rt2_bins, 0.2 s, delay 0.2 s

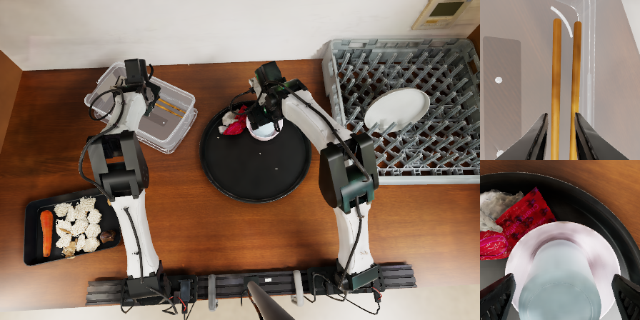R 488 -69 79, 31 11 -95, 35 -94 0, 87. L 601 317 36, 51 16 -85, 79 -46 39, 25. Camera 26 34 897, 36 -2 -93, -5 -100 0

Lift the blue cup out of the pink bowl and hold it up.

0 129 129 129 128 127 129 20 128 128 128 128 128 128 185
